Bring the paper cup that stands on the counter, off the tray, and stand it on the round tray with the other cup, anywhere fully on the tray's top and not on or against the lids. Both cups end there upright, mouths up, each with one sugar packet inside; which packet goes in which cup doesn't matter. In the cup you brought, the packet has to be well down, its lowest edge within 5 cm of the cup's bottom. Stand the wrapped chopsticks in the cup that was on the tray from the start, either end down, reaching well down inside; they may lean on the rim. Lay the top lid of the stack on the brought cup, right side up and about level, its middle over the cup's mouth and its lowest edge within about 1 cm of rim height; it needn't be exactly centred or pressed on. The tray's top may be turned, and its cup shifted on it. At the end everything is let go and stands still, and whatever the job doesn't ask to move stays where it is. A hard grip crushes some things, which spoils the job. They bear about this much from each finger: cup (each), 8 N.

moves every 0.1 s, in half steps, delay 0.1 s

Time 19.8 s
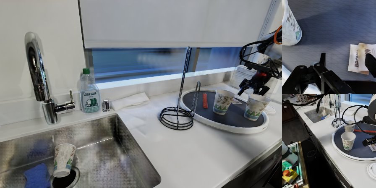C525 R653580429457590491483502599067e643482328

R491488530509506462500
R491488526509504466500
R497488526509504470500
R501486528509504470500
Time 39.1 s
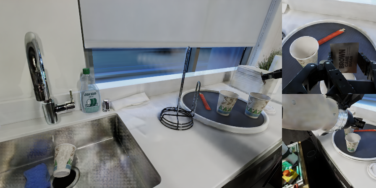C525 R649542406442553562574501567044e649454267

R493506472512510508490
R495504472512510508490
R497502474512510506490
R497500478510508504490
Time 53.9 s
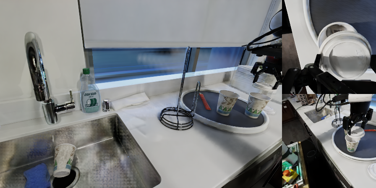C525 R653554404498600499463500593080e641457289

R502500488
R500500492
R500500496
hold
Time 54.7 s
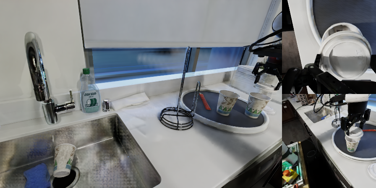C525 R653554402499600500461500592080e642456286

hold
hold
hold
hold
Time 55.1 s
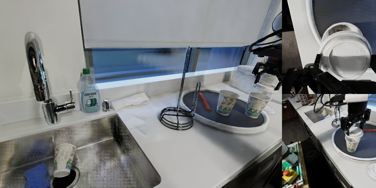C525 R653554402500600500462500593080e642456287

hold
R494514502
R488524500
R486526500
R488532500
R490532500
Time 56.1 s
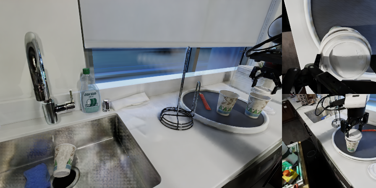C525 R652559402500600500462500593080e641457288

R494522500
R494520502
R494516502
R494512502
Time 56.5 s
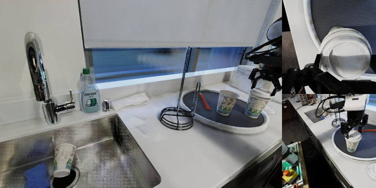C525 R652562402501600500462501593080e641457289

R494510502
R494508502
R494508500
R494506500
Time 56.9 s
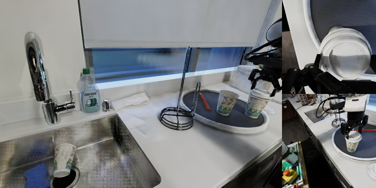C525 R652562402501600500462501593080e641457289

R494504500
R496500502
hold
hold
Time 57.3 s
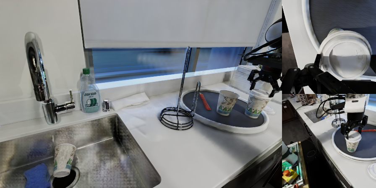C525 R651563402500600500463500593080e640457289

hold
hold
hold
hold
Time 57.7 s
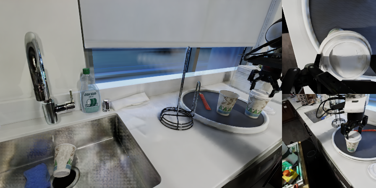C525 R651563402500600500463500593080e640457289

hold
hold
R500498500500500500514
R500498500500500500505
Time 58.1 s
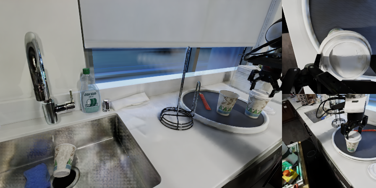C525 R651563402500600500463500593080e641457289

R500496500500500500505
R500496500500500500505
R500482500
R500470498
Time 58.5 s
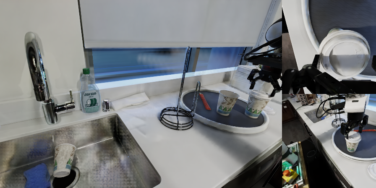C525 R651563402500600500463500593085e641457289

R486446504498492500460
R470426505496484500460
R446438514496474498462
R429458524496468498472
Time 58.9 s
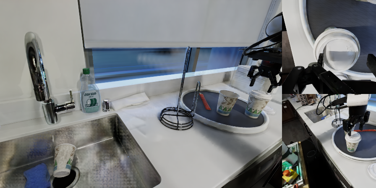C525 R649556405499600502459498591067e640457289

R429484524494468498482
R425506530492464498492
R425520536492462496500
R437522534492466496500
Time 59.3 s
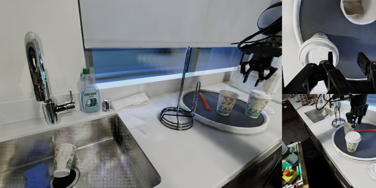C525 R638552410499600503444497583044e638458291

R435524538494464496500
R433524542494462496500
R445520536494468498500
R441524540494466496500
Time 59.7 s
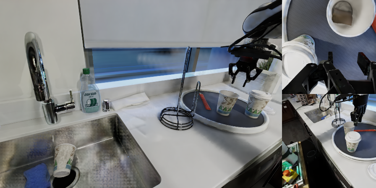C525 R628556416499600502429498571044e634460298

R437528544494462496500
R445524536494466496500
R441530540494466496500
R439534544494462496500
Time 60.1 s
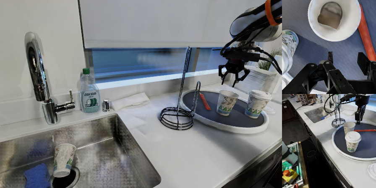C525 R619560422499600502418498557044e630464304

R449530538496468496500
R447538540496466496500
R451540540496468496500
R453540539496468498500
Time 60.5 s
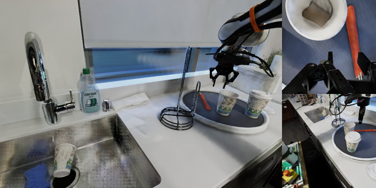C525 R611565427500600501409499542044e626469311

R467532533496476498500
R477532527496480498500
R487530520496484498500
R488528514498486498500
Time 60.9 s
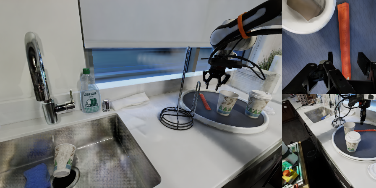C525 R606570432500600501405500530044e623473316

R490526512498488498500
R490522510498490498500
R490520512500492498500
R490518512500492498500
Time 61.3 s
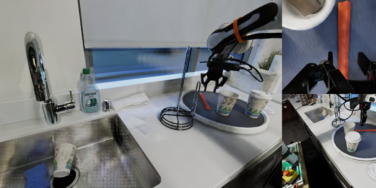C525 R604574433500600500403500524044e622476319

R490518512500492500500
R492518512500492500500
R494514510
R496508510
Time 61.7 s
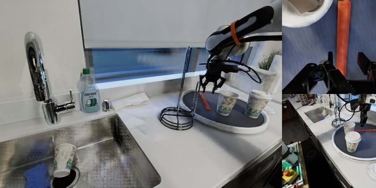C525 R603577434500600499402500520044e622477320

R496504508
R496502506
R496502506
R496502504
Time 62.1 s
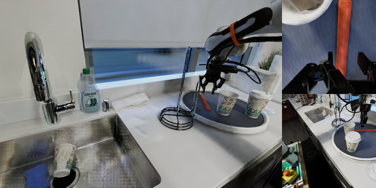C525 R603577434500600499402500519044e622478321

R496502504
R498502504
hold
hold
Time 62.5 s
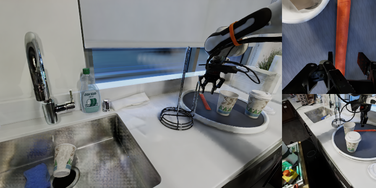C525 R603577435500600499402500519044e622478321

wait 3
R500522498
R498544496500502498500
R498562496
R498570492
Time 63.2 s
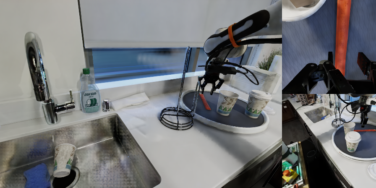C525 R603580435500600500402500519044e621479322

R500562490
R500550490
R500534490
R498522490
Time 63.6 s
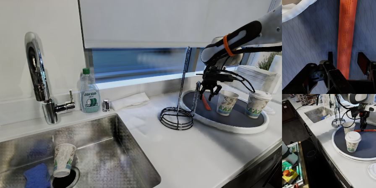C525 R603590436502600499402502519044e620482325

R498514490
R498510490
R498510490
R498510488
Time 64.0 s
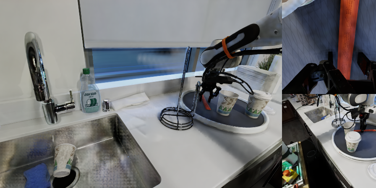C525 R603592436502600499402502519044e620483325

R498512488
R498514488
R498514488500504502460
R498514488500504502460
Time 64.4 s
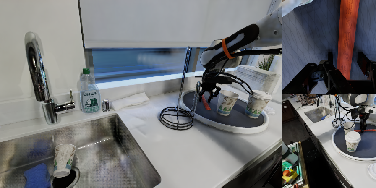C525 R603592436502600500402502519043e620483325

R500516486500504502460
R505518480496504500469
R503520480496504500475
R503520480496504500475
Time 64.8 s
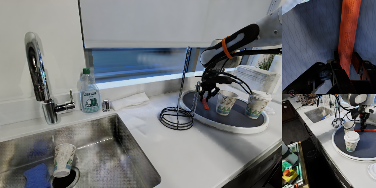C525 R602591437501600501402501519025e620483325

R501486476492504502475
R499450472488506502490
R484414446474512507490
R470376425460518509490
R459356411452522513490
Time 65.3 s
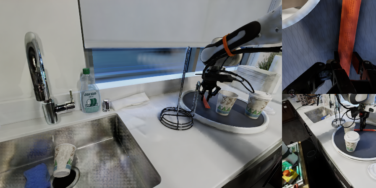C525 R602588433500600495402501521025e620482325

R457354407450522514490
R461362409450524516490
R467372411448524516490
R475378415448524516490
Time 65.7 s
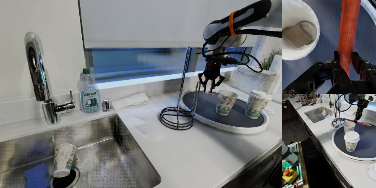C525 R595568420490595472405499530025e622480324

R479378419449524518490
R486378424449524518490
R490380428449522518490
R498378432449522520490
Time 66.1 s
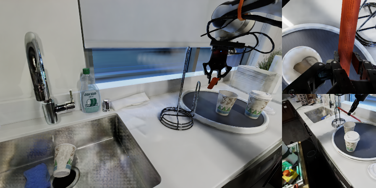C525 R592551408477584451408498540025e626481325

R504376434449522520490
R516372437449522522490
R526370437451520522490
R554382446451520522490
